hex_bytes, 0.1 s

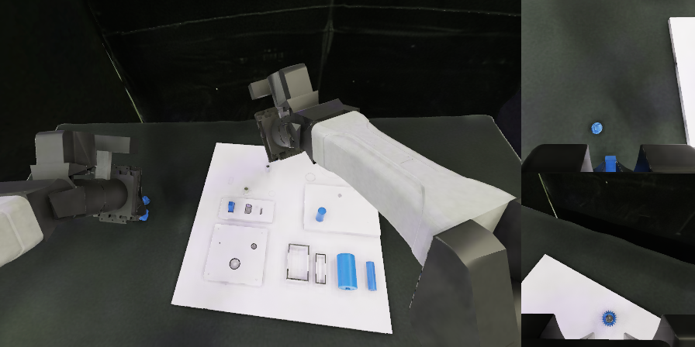R 23 473 381, -25 73 64, 93 -1 37, 32. L -269 491 247, 8 82 57, 99 0 -13, 9. Camera 533, -3 82 56, 100 4 0

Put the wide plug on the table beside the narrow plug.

8107FA83D80080980091A7F2808812800800800FFF
